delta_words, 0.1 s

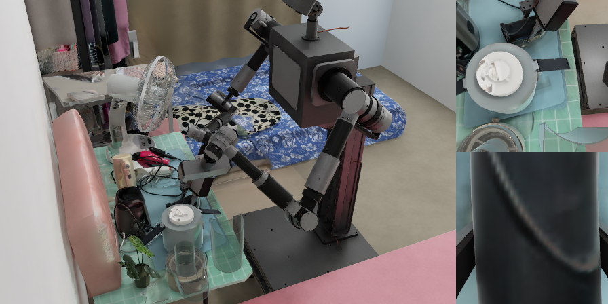R -170 1325 1563, -33 91 -27, -62 0 78, 53. L -93 1008 1327, -18 76 62, 96 -1 28, 81. Camera 1353, 0 56 83, 100 0 0

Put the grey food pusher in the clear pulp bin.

R right 1 up 10 away 1 close 13 L right 1 up 1 away 5 tipaway 0 open 1
